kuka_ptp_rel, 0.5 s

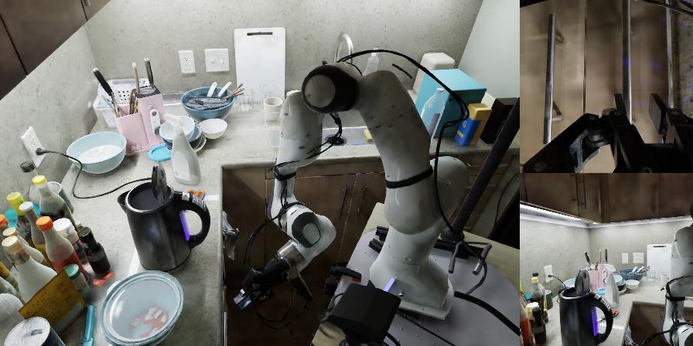R joints -19 42 24 -149 125 120 -97, 356 259 94, 41 84 -36, 32 24 92, 29. Camera 51 690 984, 39 -68 -62, -87 -49 0

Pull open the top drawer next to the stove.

PTP_REL {A1 -0.33, A2 5.57, A3 -0.98, A4 3.98, A5 -2.92, A6 -2.61, A7 -2.33}
GRIP(29.8)
